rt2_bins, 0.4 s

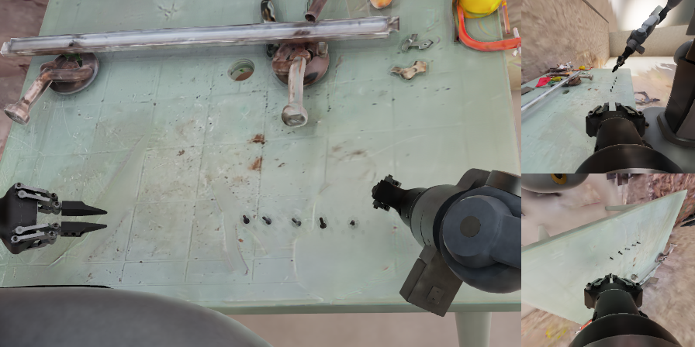R 435 -116 45, 59 41 -69, 18 77 61, 8. L 392 254 92, 18 -85 -49, -98 -17 -6, 19. Camera -18 -192 852, 51 24 -83, 7 -97 -24

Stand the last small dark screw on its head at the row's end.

0 114 126 119 54 71 162 248 128 128 128 128 128 128 206
